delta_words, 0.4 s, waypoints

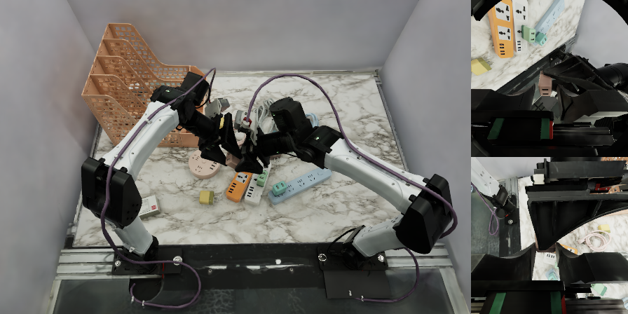R 11 720 402, -88 47 6, 11 8 99, 41. L -12 712 410, 73 67 -13, 67 -74 0, 51. Camera 948, 0 87 50, 100 0 0

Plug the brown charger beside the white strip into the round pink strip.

R right 0 close 41 L right 0 close 42
